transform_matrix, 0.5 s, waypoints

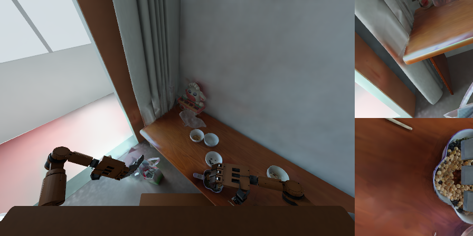R 249 -302 75, -28 -39 -88, -90 -21 39, 80, tips -132 -41 140, -181 -132 130, -160 -162 125, -135 -188 112. L 447 395 112, 91 31 -26, 32 -95 -1, 121, tips -131 38 143, -216 178 107, -191 209 105, -162 233 93. Base. Camera 89 2 880, 68 0 -73, 0 -100 0
right matrix: 0.337 -0.898 -0.284 0.249 -0.895 -0.212 -0.392 -0.302 0.291 0.386 -0.875 0.075; gripper: 0.080; thumb: -0.132 -0.041 0.140; index: -0.181 -0.132 0.130; middle: -0.160 -0.162 0.125; ring: -0.135 -0.188 0.112
left matrix: 0.246 0.320 0.915 0.447 0.074 -0.947 0.312 0.395 0.966 -0.009 -0.257 0.112; gripper: 0.121; thumb: -0.131 0.038 0.143; index: -0.216 0.178 0.107; middle: -0.191 0.209 0.105; ring: -0.162 0.233 0.093
base: 0.000 0.000 0.000

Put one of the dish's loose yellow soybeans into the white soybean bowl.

right matrix: 0.337 -0.896 -0.289 0.244 -0.893 -0.208 -0.399 -0.309 0.297 0.392 -0.871 0.072; middle: -0.160 -0.163 0.125
left matrix: 0.246 0.321 0.915 0.447 0.074 -0.947 0.312 0.395 0.966 -0.009 -0.257 0.112; thumb: -0.132 0.037 0.143; index: -0.216 0.177 0.107; middle: -0.191 0.208 0.105; ring: -0.161 0.233 0.093
